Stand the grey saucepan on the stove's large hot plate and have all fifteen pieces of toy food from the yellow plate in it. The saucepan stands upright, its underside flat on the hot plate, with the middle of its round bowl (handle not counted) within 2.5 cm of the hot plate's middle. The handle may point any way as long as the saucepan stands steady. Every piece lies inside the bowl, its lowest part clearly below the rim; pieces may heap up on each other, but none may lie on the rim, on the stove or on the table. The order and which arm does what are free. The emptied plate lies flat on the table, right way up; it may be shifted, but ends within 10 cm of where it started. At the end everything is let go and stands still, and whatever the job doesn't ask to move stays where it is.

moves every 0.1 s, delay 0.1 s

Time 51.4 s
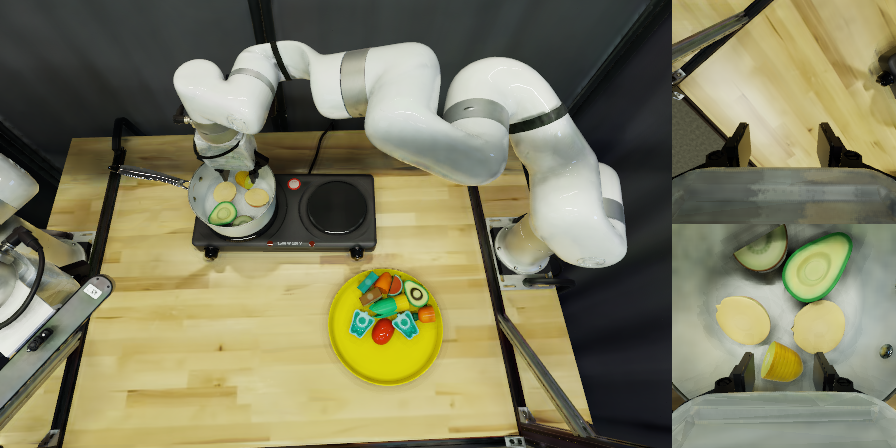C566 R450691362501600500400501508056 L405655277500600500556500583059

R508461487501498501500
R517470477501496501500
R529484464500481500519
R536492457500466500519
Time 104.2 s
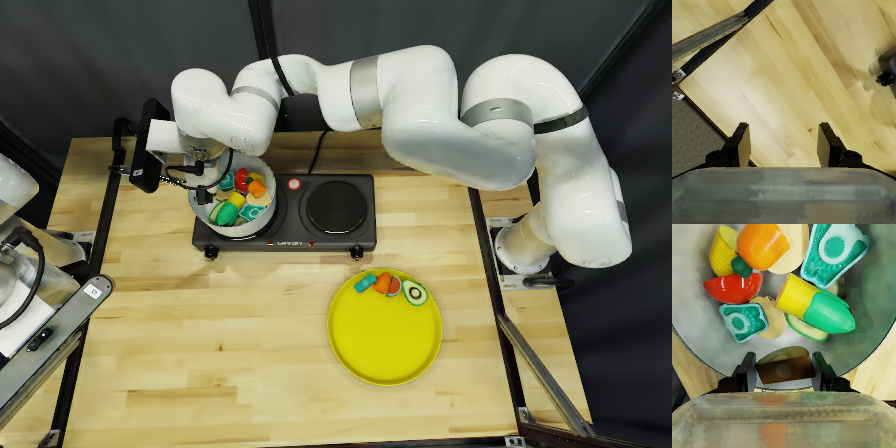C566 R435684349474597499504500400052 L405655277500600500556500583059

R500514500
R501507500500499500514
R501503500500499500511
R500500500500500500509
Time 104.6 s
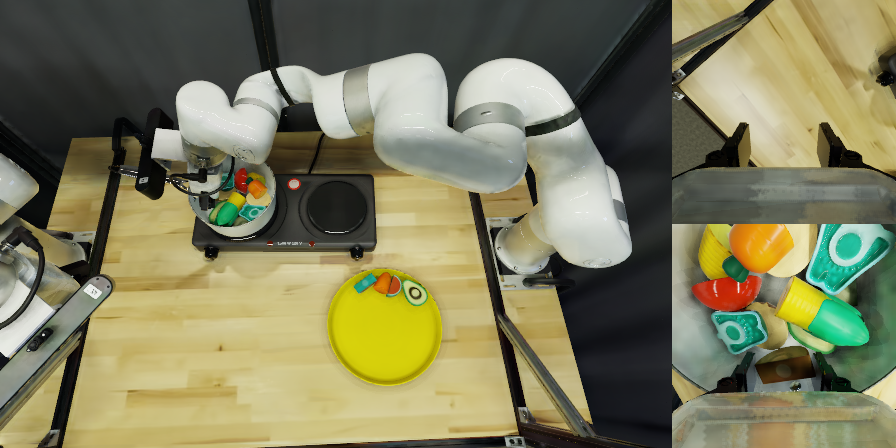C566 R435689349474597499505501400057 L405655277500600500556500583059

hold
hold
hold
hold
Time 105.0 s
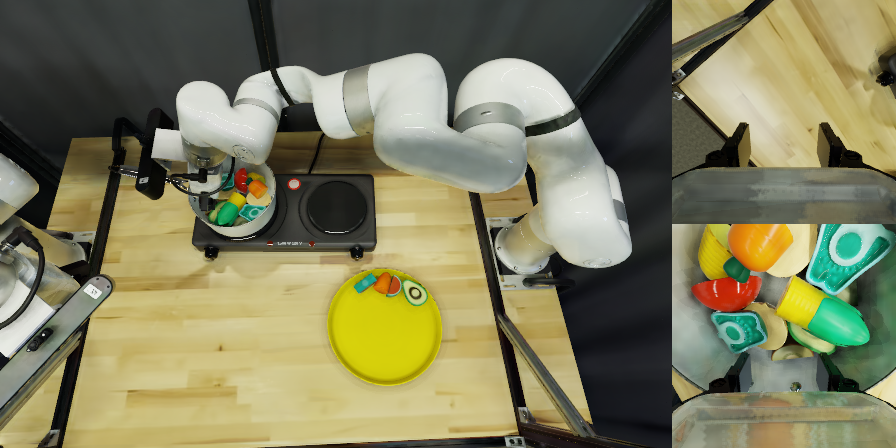C566 R435689349474597499505501400062 L405655277500600500556500583059

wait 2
R500491499
R500482499
R507471496
R515467492
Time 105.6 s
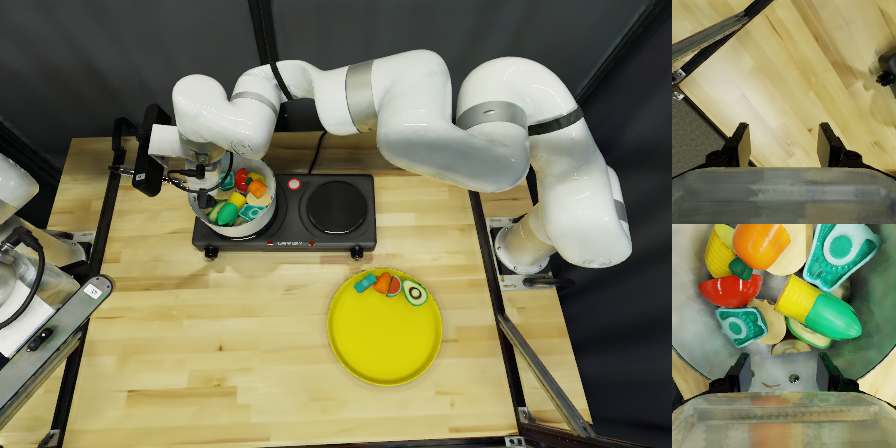C566 R436685348475597499505500400062 L405655277500600500556500583059

R529474484500499500500
R541485478500498500500
R552494473500491497472
R557498472500485494472
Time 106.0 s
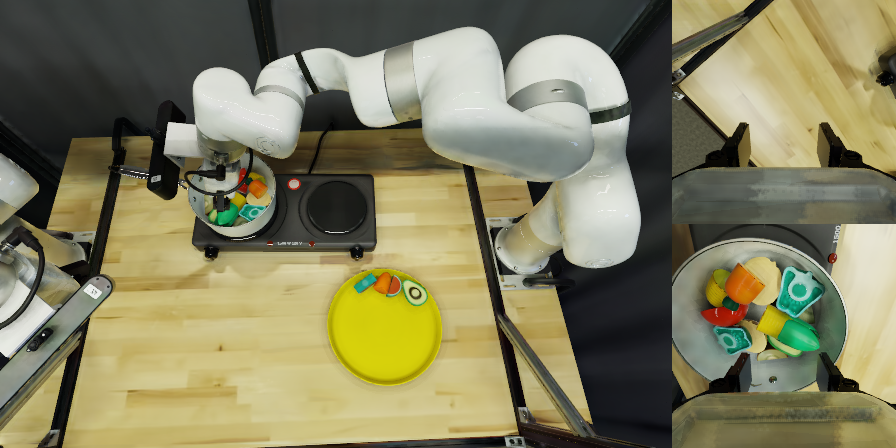C566 R449677341476597498509500400058 L405655277500600500556500583059

R555504473501484493481
R552509473502484493500
R552518473502484493500
R551524474502483494500
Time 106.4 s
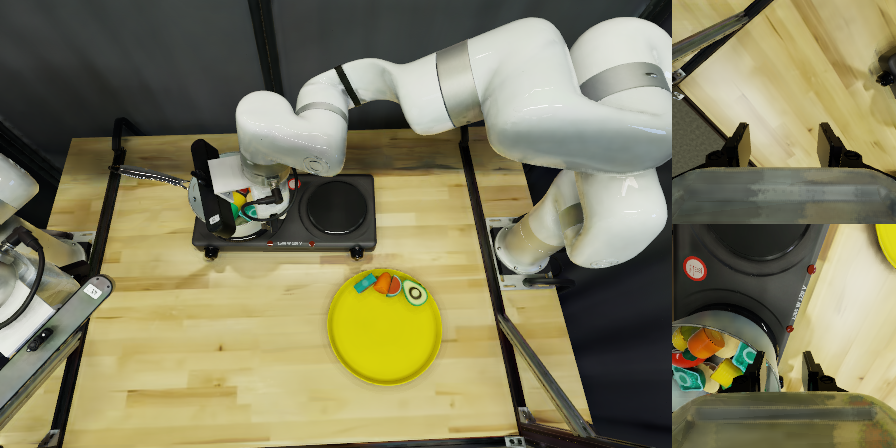C566 R472680329487599495534500406035 L405655277500600500556500583059

R550530476503483494500
R548534477504483493500
R544535479503485494500
R540534481503488495500
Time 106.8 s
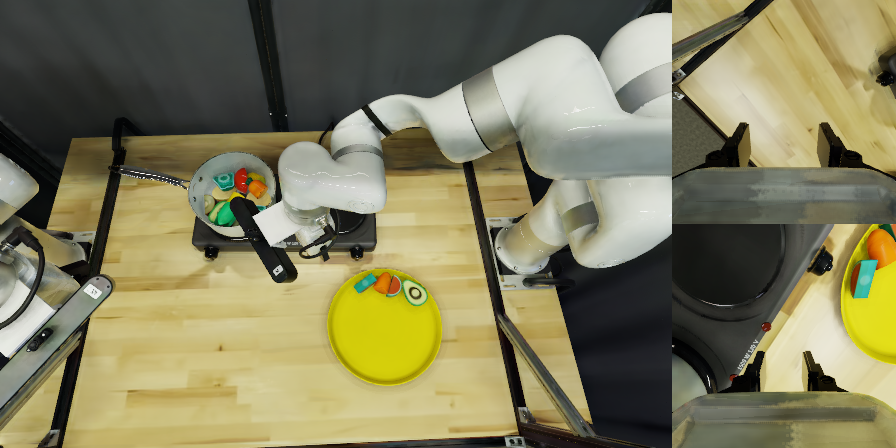C566 R492693319496600498557500418035 L405655277500600500556500583059

R530526487502493497500
R520518491500497498500
R510508495
R503502499
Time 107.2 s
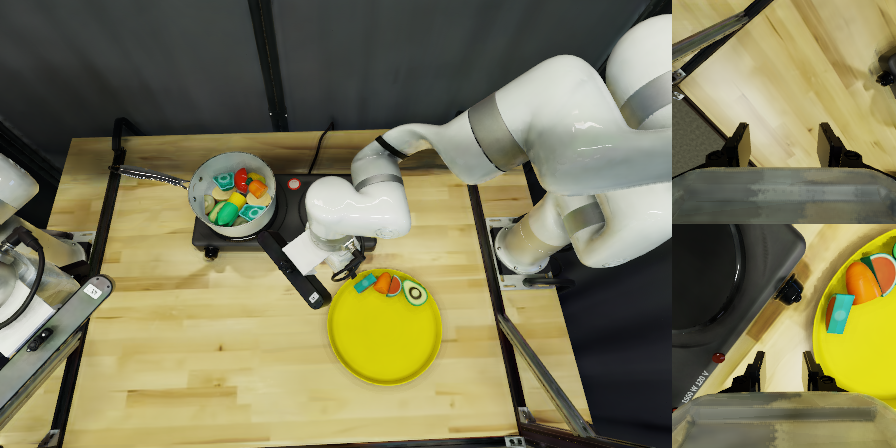C566 R503702314500600500564500423035 L405655277500600500556500583059

hold
hold
R509500494
R518500489500499501500
R531504482500497501500
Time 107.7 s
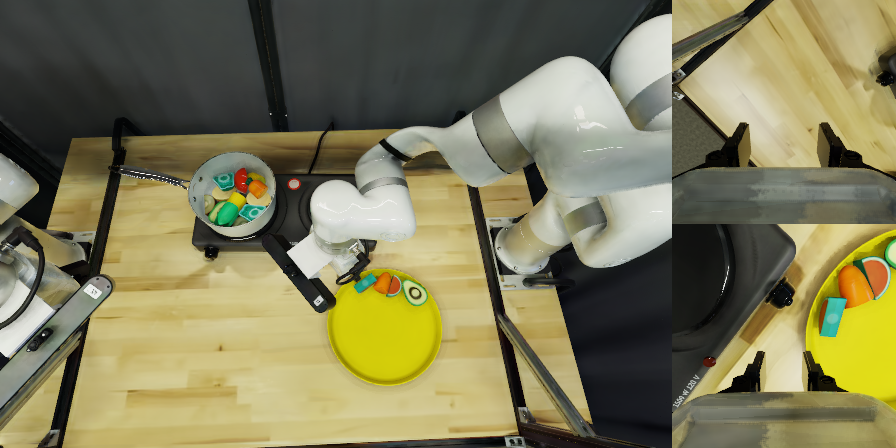C566 R506703313500600500564500424035 L405655277500600500556500583059

R540508478500497500500
R530517485
R516525493
R509526498
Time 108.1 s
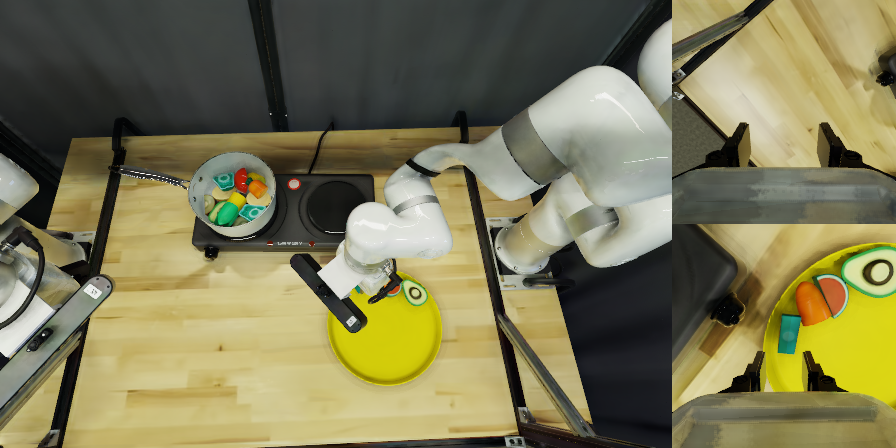C566 R517707305499600500567500425035 L405655277500600500556500583059

R505524500
R502517500
R502511501
R501508500
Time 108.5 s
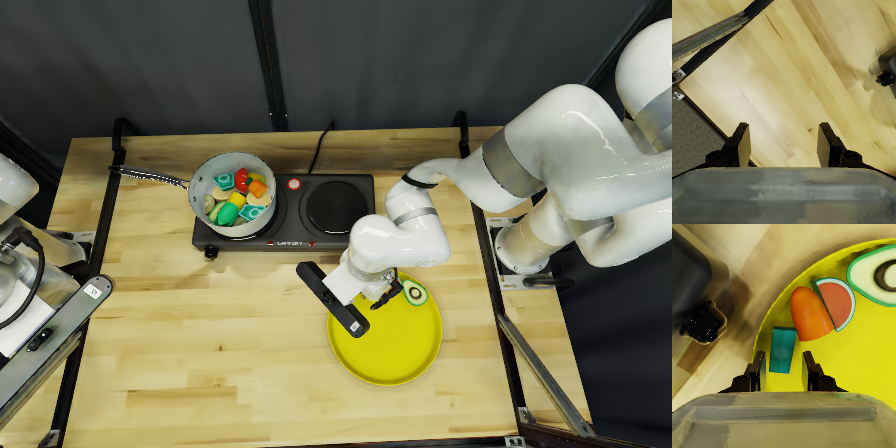C566 R519716305500600500567500425035 L405655277500600500556500583059

R501508500
R501506500501500500465
R501503500501500500465
R500501500500499499478
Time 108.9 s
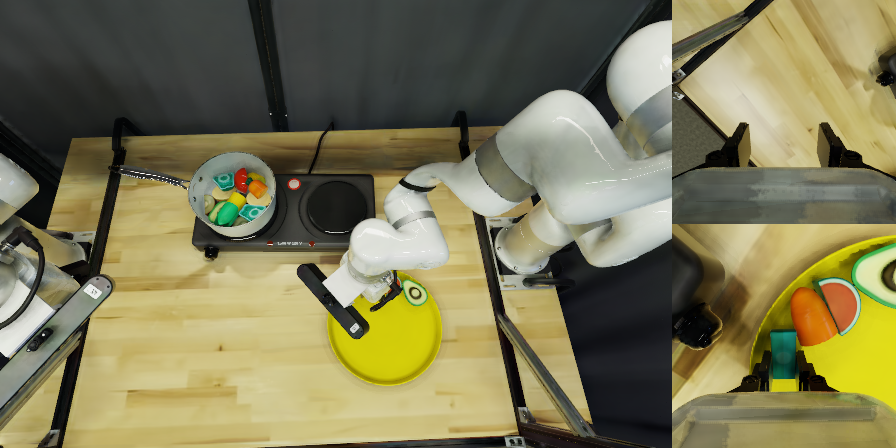C566 R519718305500600500567501425021 L405655277500600500556500583059

R500501500500500499480
R500501500500500500480
R501501501500499500480
hold
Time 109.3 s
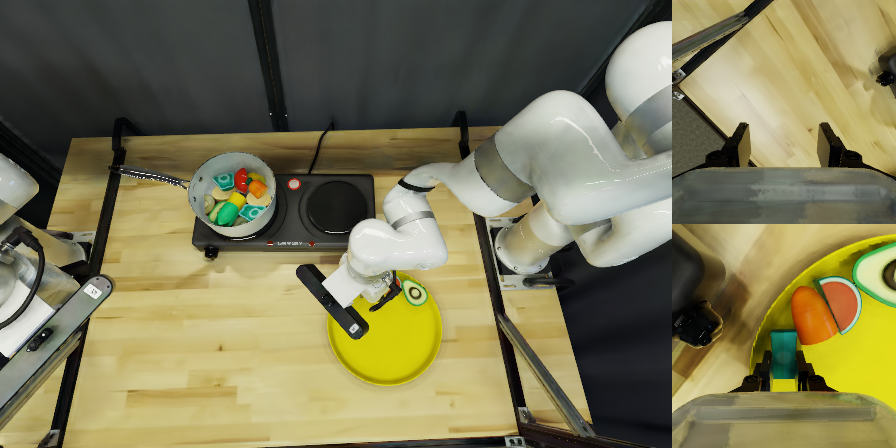C566 R519718305500600500567500426021 L405655277500600500556500583059

hold
hold
R501492500
R501483500
R498467499
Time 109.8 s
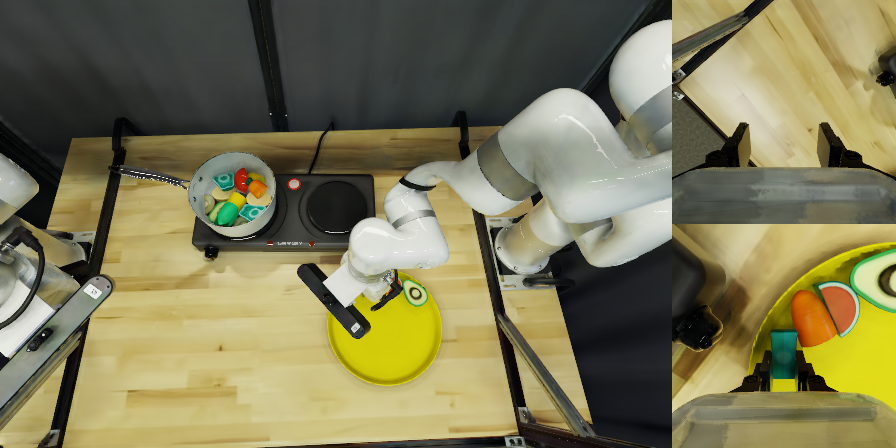C566 R520716305501600501567500426021 L405655277500600500556500583059

R497455499
R489454502
R484458505
R469461516499505502490
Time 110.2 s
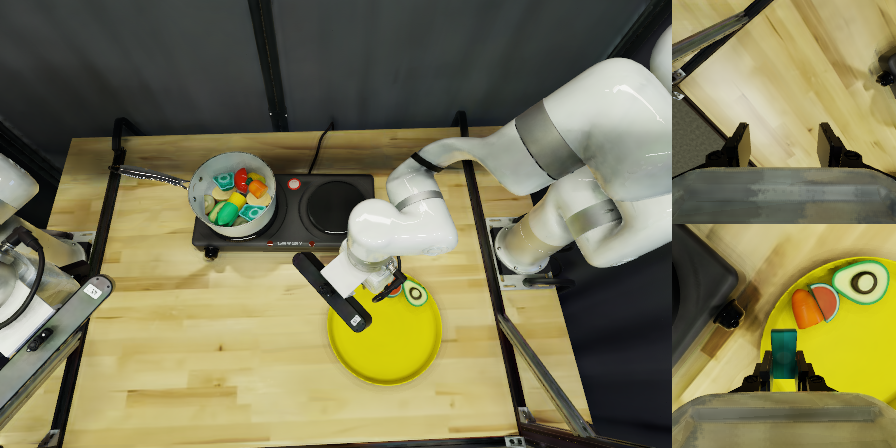C566 R518700306502600501567500426021 L405655277500600500556500583059

R455462525499510502490
R449466529500514501490
R446470530500516501490
R445473531500516501490
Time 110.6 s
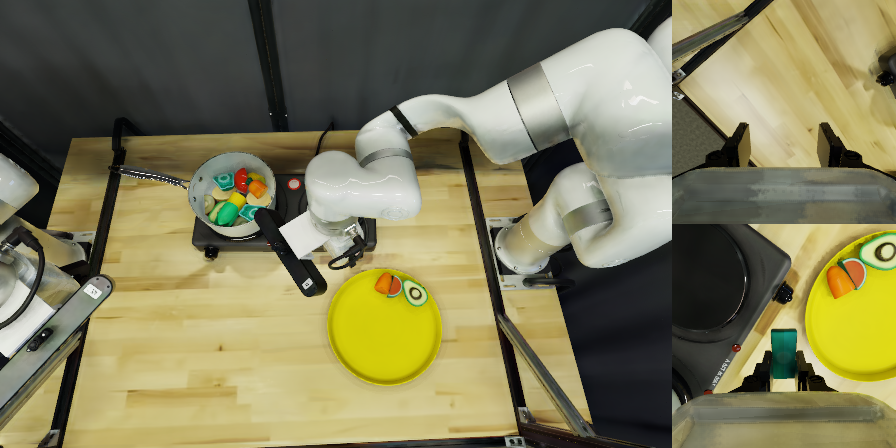C566 R501685317501600500554500416021 L405655277500600500556500583059

R445474532500517501490
R444477532500517501490
R444480533500516500490
R446491532500511500490
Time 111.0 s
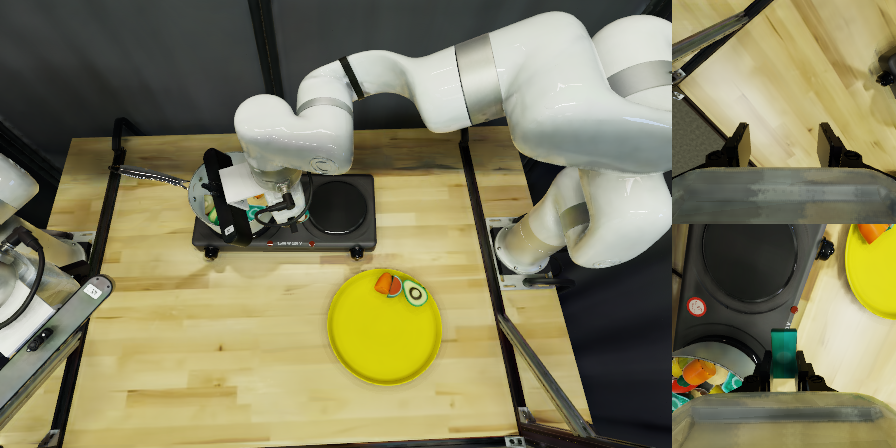C566 R479675331501600500530500405021 L405655277500600500556500583059

R447499530500507501490
R463518522500504500490
R474532514
R489532506
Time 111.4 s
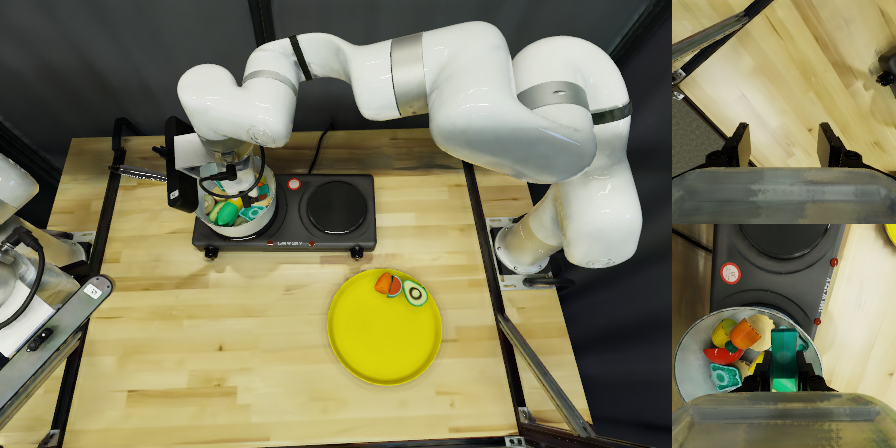C566 R460677341500600500521500402021 L405655277500600500556500583059

R497526502
R500518500
R502514500
R501507500500500500514
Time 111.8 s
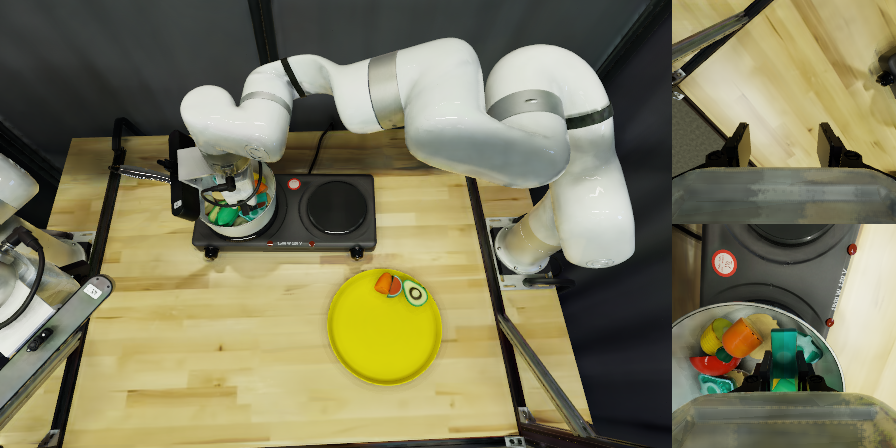C566 R458687342500600500521500402021 L405655277500600500556500583059

R500503500500500500511
R500500500500500500508
hold
hold
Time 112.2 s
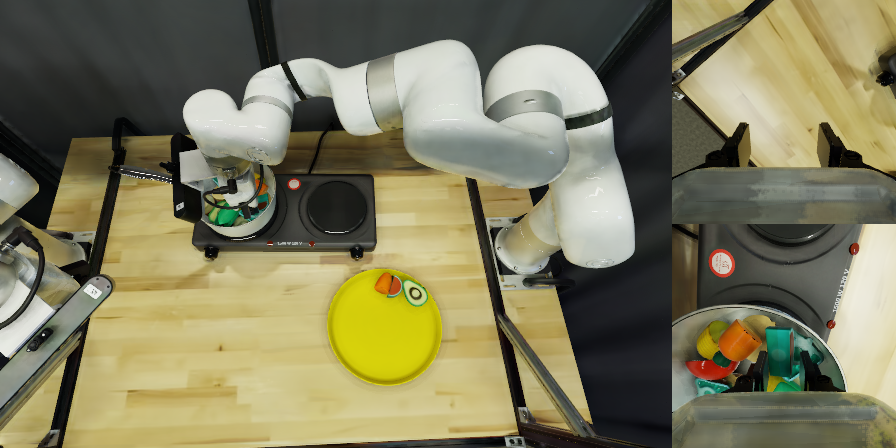C566 R459688342500600500521500402030 L405655277500600500556500583059

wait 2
R500490500
R499480500
R498465500
R500457500
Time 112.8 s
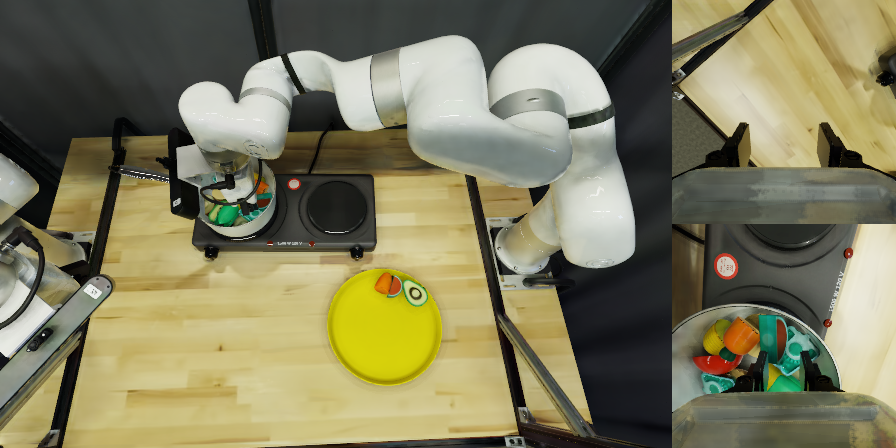C566 R459683342501600500520500402030 L405655277500600500556500583059

R512466493
R526480486500501501500
R544497478500508500531
R553507475500514500531
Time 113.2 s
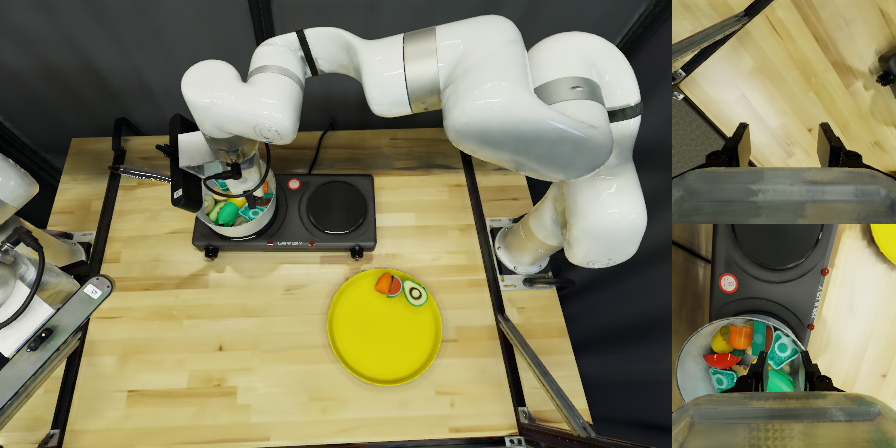C566 R467672338500600500517500401035 L405655277500600500556500583059

R560518473500516499521
R558525474500517500505
R558531475500517499500
R557533475500517499500
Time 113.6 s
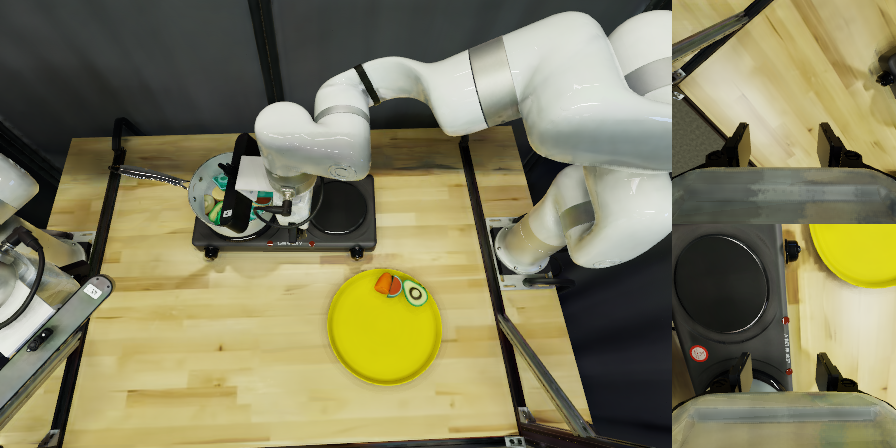C566 R489680327499600500489500401061 L405655277500600500556500583059

R556535476500517499500
R555536477500517499500
R552535478500515499500
R550533479500513499500
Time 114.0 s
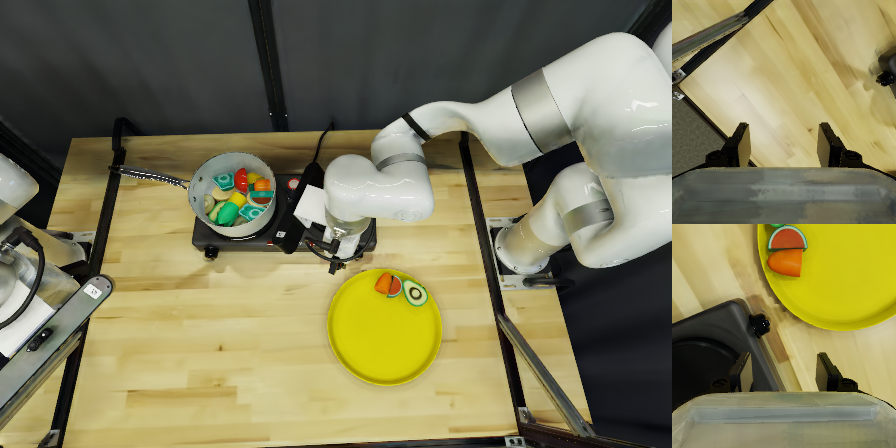C566 R511695317499600500462500408061 L405655277500600500556500583059

R538525484500507499500
R526517490
R512508495
R504502499
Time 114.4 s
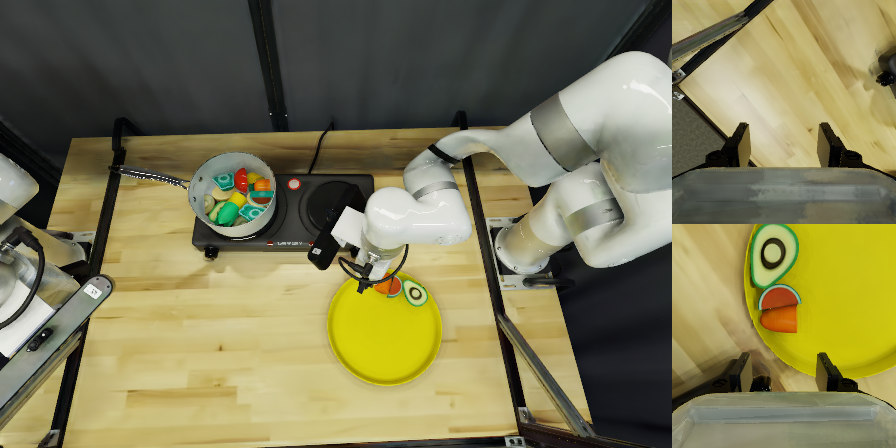C566 R525704311500600500454500411061 L405655277500600500556500583059

hold
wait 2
R510500495
R519500490
R529505485
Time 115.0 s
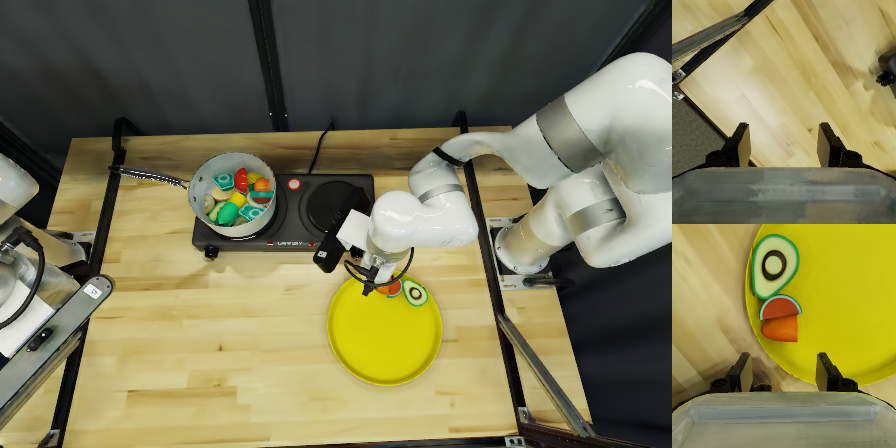C566 R528704310500600500453500412061 L405655277500600500556500583059

R535509482
R524520489
R509529497
R506527501
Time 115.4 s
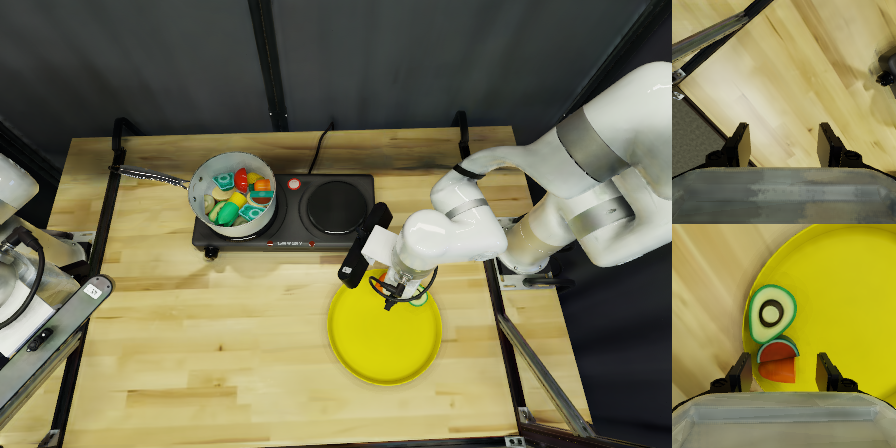C566 R537710304499600499454499411061 L405655277500600500556500583059

R505520501
R502512500
R502509501
R501505501500501500460
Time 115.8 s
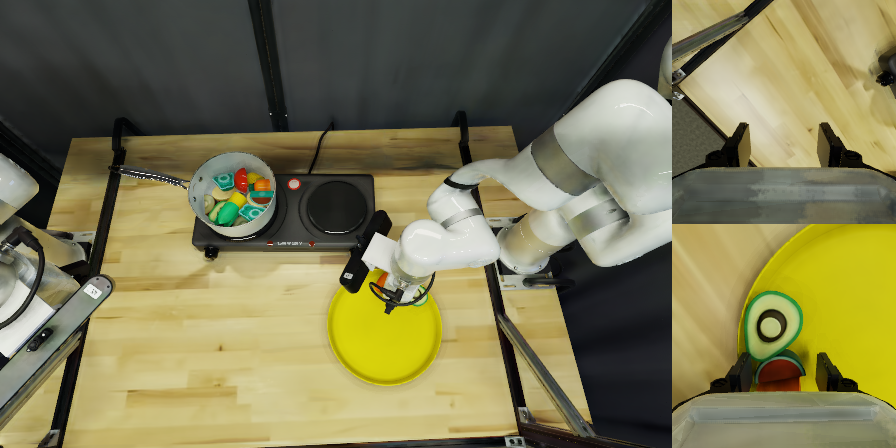C566 R539717304500600500454500411061 L405655277500600500556500583059

R501503501500501500460
R501501500500500500460
R501501500500500499460
R501501500500500499460
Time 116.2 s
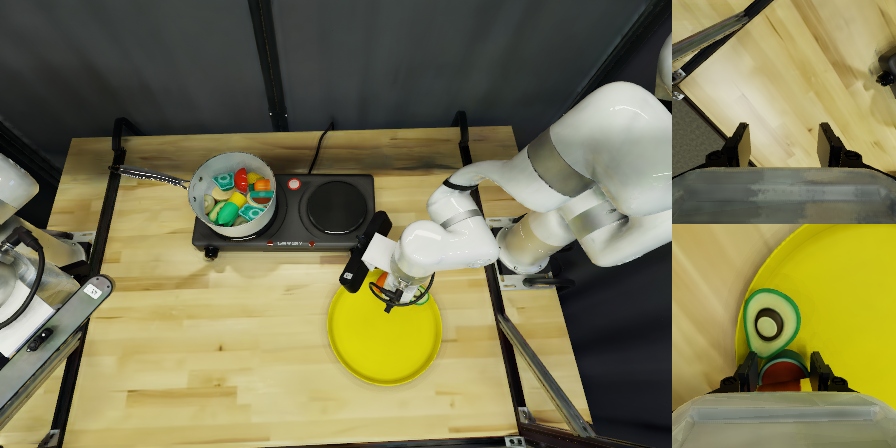C566 R538718304499600500453499412049 L405655277500600500556500583059

hold
hold
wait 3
R501492501
R501482500
